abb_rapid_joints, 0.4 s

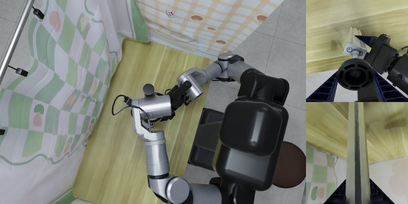R joints -25 -30 24 -129 -44 77 86, 363 4 207, 36 56 -74, -84 54 0, 30. L joints -123 39 -78 -72 117 98 35, 365 7 400, 0 0 -100, -19 -98 0, 59. Camera 346 81 1423, 4 -13 -99, -95 -30 0
T_ROB_R: MoveAbsJ [-25.3,-30.4,23.9,-129.2,-44.2,76.7,85.9], vmax, fine, tool0;
T_ROB_R: g_MoveTo 30.3;
T_ROB_L: MoveAbsJ [-122.8,38.9,-78.4,-72.4,117.4,98.4,35.2], vmax, fine, tool0;
T_ROB_L: g_MoveTo 58.8;

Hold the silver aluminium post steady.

T_ROB_R: g_MoveTo 0.0;
T_ROB_L: MoveAbsJ [-124.3,40.9,-80.4,-73.3,120.3,96.5,-2.8], vmax, fine, tool0;
T_ROB_L: g_MoveTo 18.1;
